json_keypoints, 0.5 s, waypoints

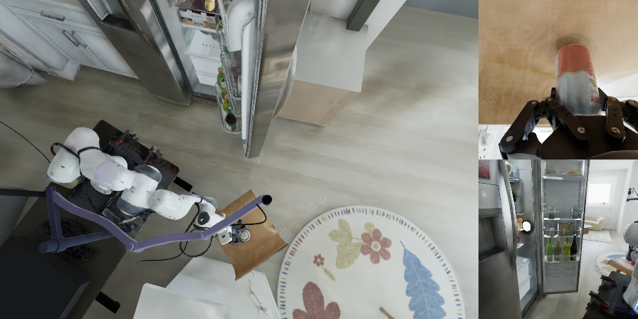R 837 55 667, 70 4 -71, -7 100 0, 67. Camera 727 164 2054, -11 19 -98, 86 51 0
{"arm": {"points": [753.1, 49.4, 753.0, 839.9, 11.3, 667.5, 834.1, 97.9, 667.1]}}

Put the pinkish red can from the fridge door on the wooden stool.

{"arm": {"points": [757.2, 47.8, 740.0, 843.3, 29.7, 655.2, 840.5, 76.0, 655.1]}}
